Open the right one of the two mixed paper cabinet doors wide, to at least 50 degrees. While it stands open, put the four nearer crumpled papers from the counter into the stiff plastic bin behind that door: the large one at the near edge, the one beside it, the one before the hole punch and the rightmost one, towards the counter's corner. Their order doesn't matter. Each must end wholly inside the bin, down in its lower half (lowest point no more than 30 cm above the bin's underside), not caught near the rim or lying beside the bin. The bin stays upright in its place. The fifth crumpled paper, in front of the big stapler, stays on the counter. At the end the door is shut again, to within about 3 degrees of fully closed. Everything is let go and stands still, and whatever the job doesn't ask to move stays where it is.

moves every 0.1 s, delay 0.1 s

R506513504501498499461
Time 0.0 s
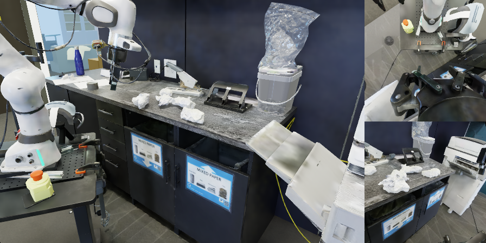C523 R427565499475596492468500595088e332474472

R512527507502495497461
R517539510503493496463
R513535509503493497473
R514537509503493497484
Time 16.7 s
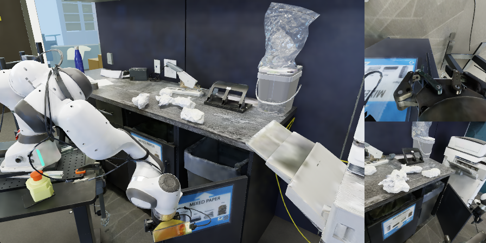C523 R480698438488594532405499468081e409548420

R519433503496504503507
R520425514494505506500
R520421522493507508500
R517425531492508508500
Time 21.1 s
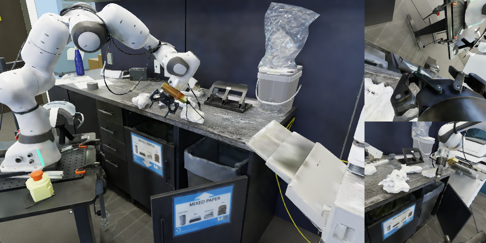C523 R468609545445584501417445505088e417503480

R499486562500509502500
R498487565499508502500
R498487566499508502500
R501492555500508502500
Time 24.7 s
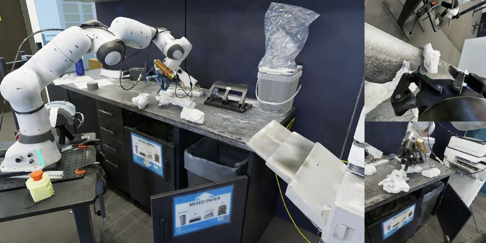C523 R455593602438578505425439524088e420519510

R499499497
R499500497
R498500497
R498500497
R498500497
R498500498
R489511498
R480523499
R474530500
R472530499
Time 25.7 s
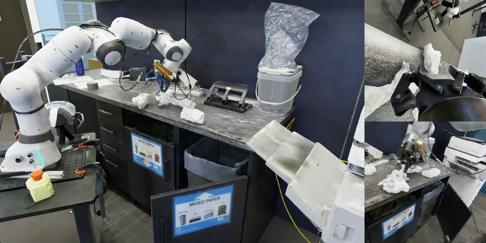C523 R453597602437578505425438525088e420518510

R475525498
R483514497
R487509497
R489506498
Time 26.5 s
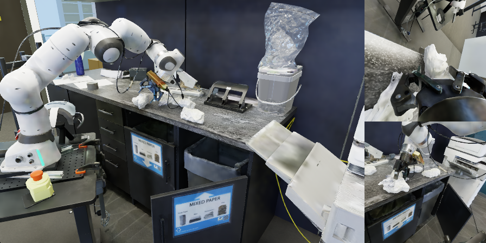C523 R444608602437577504426438526088e419516508

R492504500
R492504500
R494501500
R496499501
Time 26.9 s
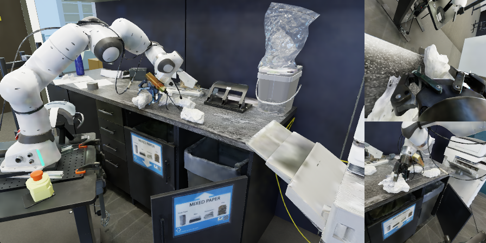C523 R442611601437577505426438527088e419515507

R498496501502498498500
R499495501502498498500
R499495501502498498500
R499496501502498498500
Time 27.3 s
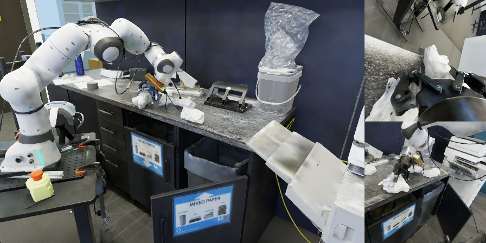C523 R441611601437577505426438527088e419515507

R499496501
R499497501
hold
hold
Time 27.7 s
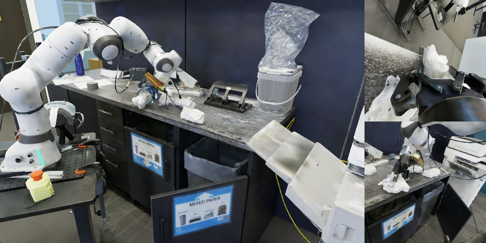C523 R441610602438578505425439525088e418513507

hold
hold
R500501501500501500460
R500500501500500500460
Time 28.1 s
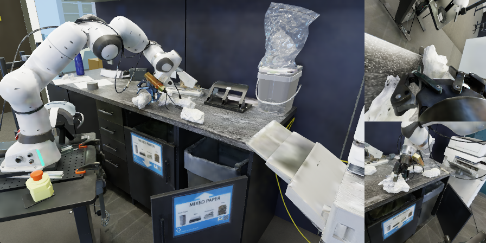C523 R441610601438578505425439524087e418513507

R500500501500500500460
R500499501500500501460
R500499501500500501460
R500499500500500501460
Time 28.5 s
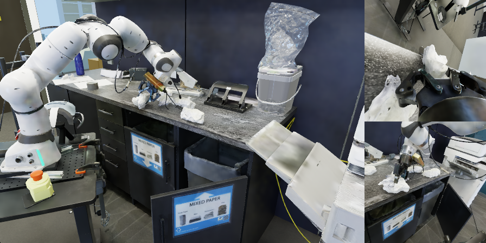C523 R441610602438578505425439524059e418513506

R500491500499500500460
R499482500499500500460
R500469500499500501460
R500459499
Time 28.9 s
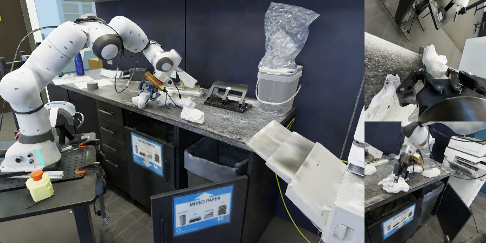C523 R441608602438578506425439524057e418512506

R501466497
R501476497
R500488497
R499495498
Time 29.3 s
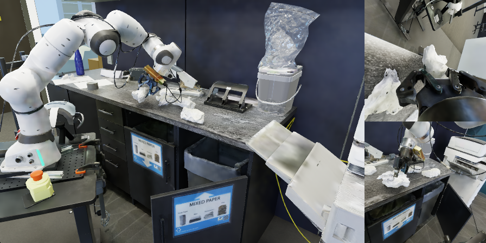C523 R441600602439579506424439523057e416509506

R499497498
R499497498
R500497499
R501498500
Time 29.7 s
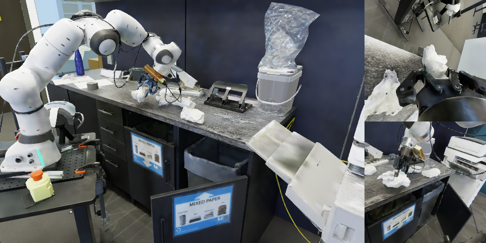C523 R440599602438578505425439524057e416509506

R502499501
R502500501
R501501502
R501502502
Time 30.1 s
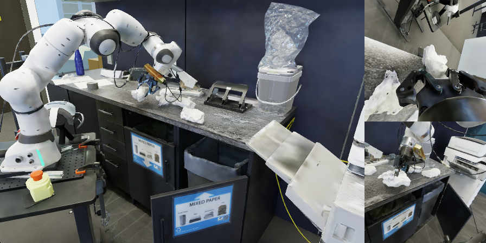C523 R441598601438578505425439525057e416509506

R500502502
R500502502
R500501501
hold
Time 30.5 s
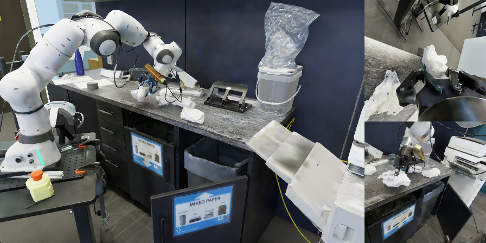C523 R441599601437578505425438525057e416509506

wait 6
R505503486503502500490
R510506472506504501490
R514508459508506502490
R511507462508504501490
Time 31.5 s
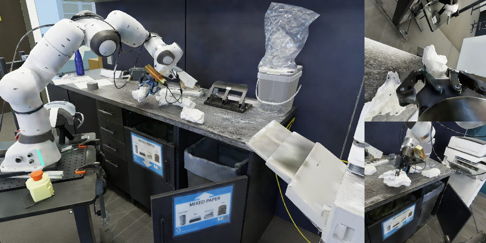C523 R443600598436576509428436526057e417509503

R509507458508504500490
R505507458509504499490
R503507456510505499490
R500505464508504498490
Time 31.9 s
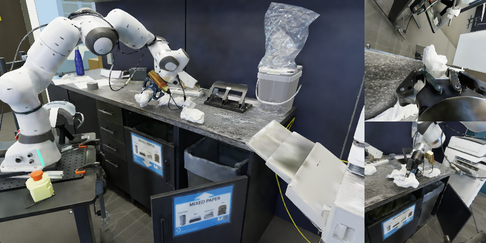C523 R448602587434572519432431525057e418506494

R501506461508504498490
R501507459509505497490
R501509456510506498490
R499507464508504497490
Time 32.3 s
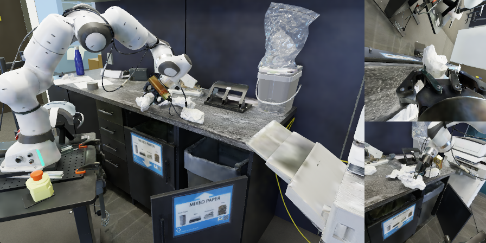C523 R451604577434570527434428524057e417503486

R500509462508505497490
R500511462509505497490
R501513460509506497490
R502516456510507497490
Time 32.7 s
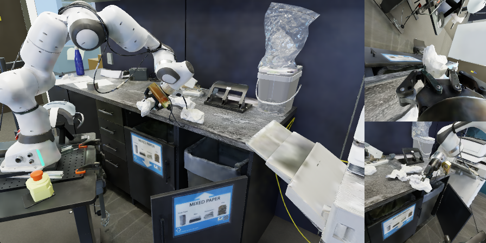C523 R453607566435566536437426522057e416501478

R504519455510508496490
R504521456510509496490
R505525457509509496490
R506528460509509496490
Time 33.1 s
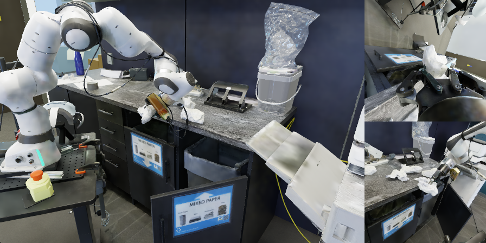C523 R457613554438562549439423521057e415501470

R506529463509509496490
R509532468509509496490
R511534471510510496490
R512535473510510496490
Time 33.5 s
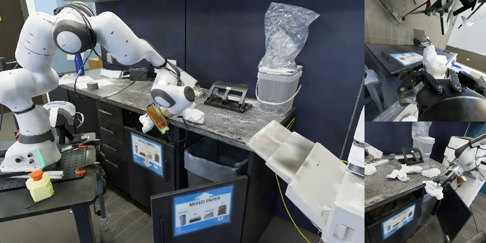C523 R460620542444559559440423521057e415503462

R514537476510510496490
R516539477510511496490
R519539480510511496490
R525539483510512495490
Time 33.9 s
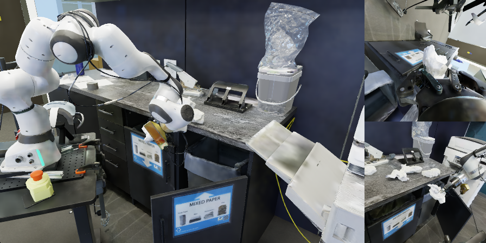C523 R465631533452554569442421521057e418510455

R529538486511513495490
R531536488511513495490
R536534492511513495490
R540532495511514494490
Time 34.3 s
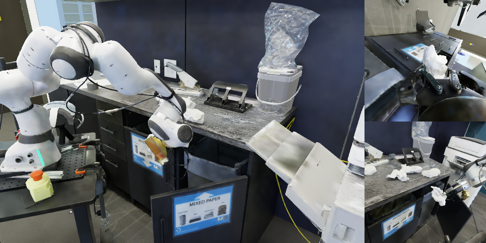C523 R472642528463549579443421522057e421520448

R541529498510513494490
R544524503510513494490
R548520507510513494460
R550517510510514493460
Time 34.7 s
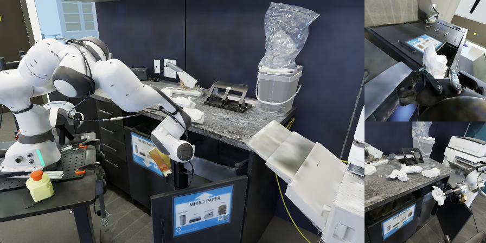C523 R483650526475542587444420523055e423532444

R553512514510514492460
R553508518510513492490
R553505520509512492490
R553503522508512492490
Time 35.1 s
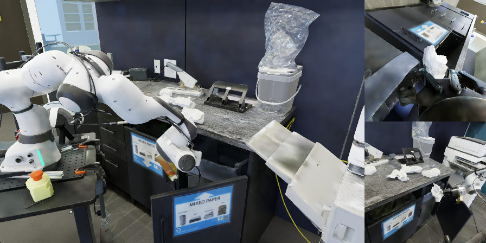C523 R496653529488535593444420523055e425543443

R553502525507511492490
R548502524506510492490
R547502526505510491490
R548502527504510491490
